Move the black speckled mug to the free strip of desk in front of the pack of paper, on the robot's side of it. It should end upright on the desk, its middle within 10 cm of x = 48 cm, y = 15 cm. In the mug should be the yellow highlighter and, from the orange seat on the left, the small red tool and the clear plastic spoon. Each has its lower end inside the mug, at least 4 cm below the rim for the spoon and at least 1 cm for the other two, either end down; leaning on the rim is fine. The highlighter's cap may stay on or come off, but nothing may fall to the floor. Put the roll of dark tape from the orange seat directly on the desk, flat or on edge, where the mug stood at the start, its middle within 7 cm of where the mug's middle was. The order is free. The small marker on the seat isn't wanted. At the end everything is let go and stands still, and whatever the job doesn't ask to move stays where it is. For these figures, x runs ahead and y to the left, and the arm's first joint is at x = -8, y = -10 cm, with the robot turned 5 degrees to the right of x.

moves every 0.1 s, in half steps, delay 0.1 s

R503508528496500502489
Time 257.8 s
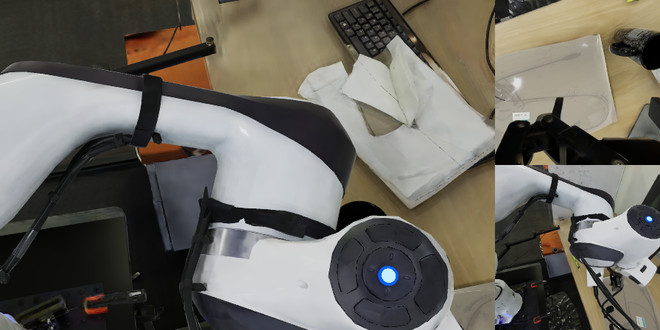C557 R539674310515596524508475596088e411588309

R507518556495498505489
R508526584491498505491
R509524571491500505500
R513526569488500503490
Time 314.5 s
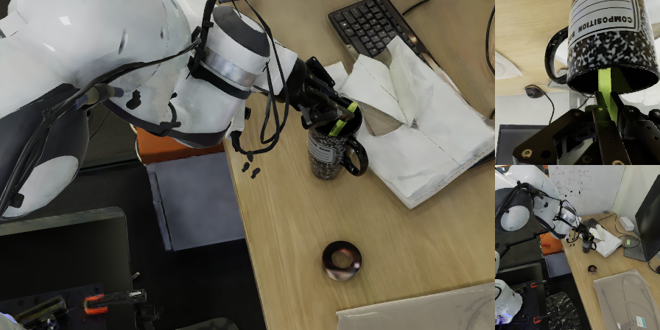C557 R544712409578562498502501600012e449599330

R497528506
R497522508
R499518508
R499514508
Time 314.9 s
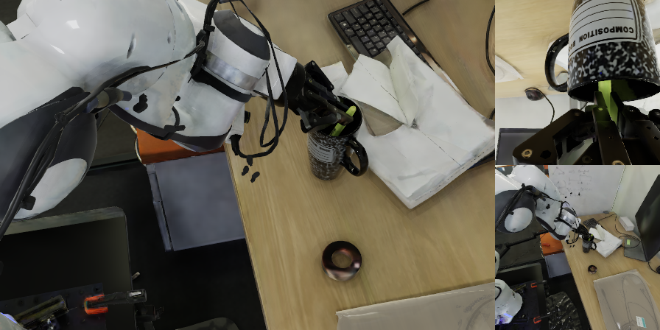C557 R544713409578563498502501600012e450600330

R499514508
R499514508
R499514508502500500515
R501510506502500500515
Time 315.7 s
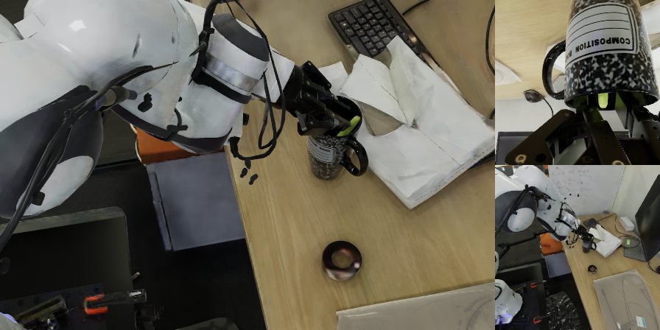C557 R544715410578562499502500600027e451601331

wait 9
R494486501
R490472499
R484456500
R478442499
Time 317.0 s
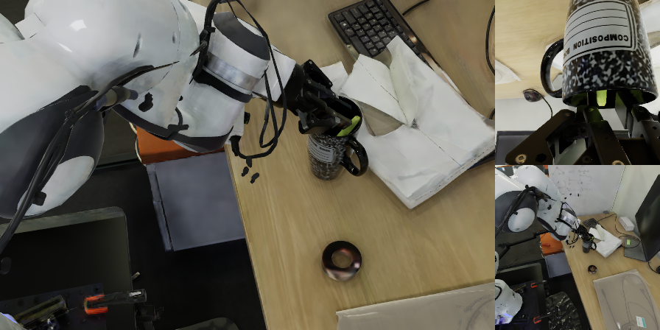C557 R544714411579562499501500600027e449600331

R467426496
R461418493
R436432500494492499500
R414448507487486496500
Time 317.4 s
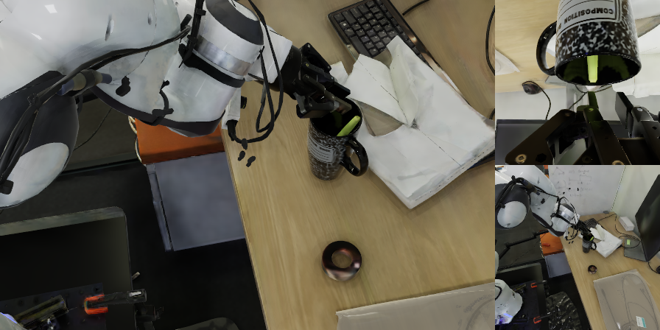C557 R542705413579561499500500600027e444597331

R412470505487484496500
R404490508483482494500
R404502510481480490500
R411506511481480490500
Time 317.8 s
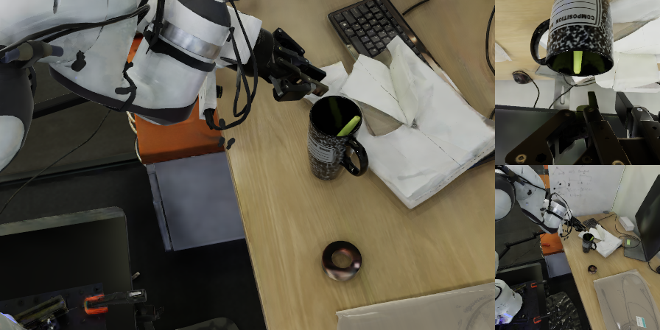C557 R532702418581559503492506599027e437594332

R413514513480478488500
R415520515481476490500
R419524514481476490500
R421532514483476494500
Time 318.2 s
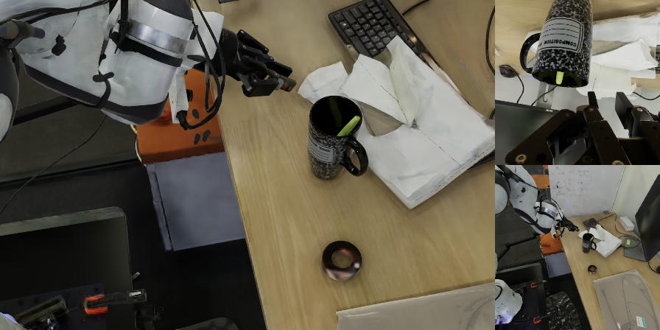C557 R518706423582556508479516597027e433594334

R421540516485476496500
R423546516486476498500
R424556518488476501500
R424564520488476503500
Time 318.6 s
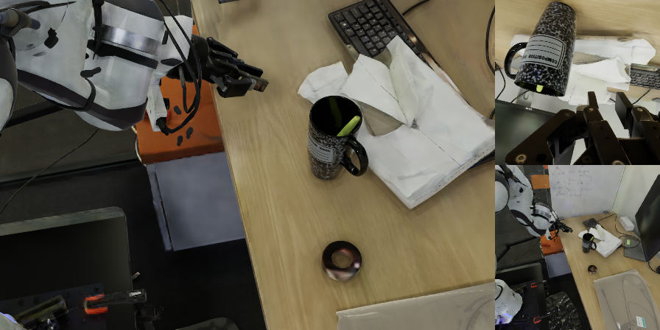C557 R506712427581556515467523592027e433594336

R426568521491478505500
R426572521493478507500
R428574521493478509500
R428576521493478511500
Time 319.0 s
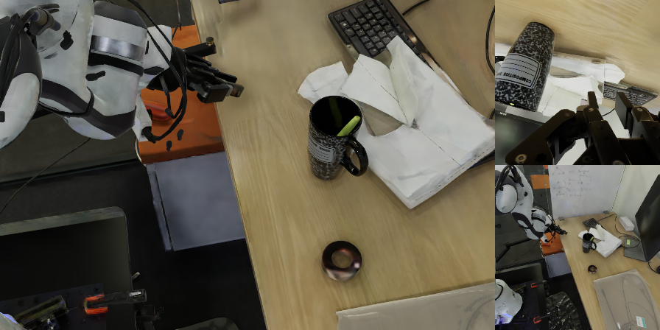C557 R496722431577559522455527585027e437596338

R447554513497486506500e525516519
R449556514497486506500e527520523
R450560516495484507500
R446570519495480507500
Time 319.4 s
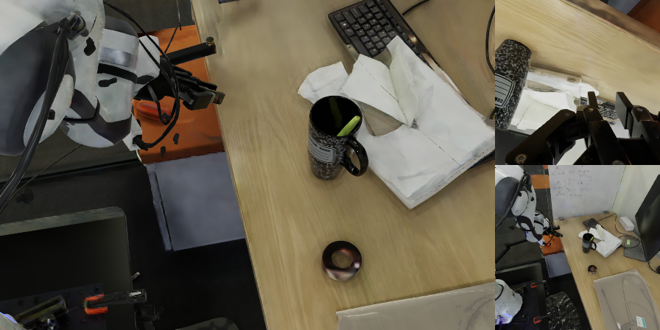C557 R488731434573563527447528580027e443600342

R448582521493478505500
R450590520490478503500
R454592522490478503500
R461596527488476501500
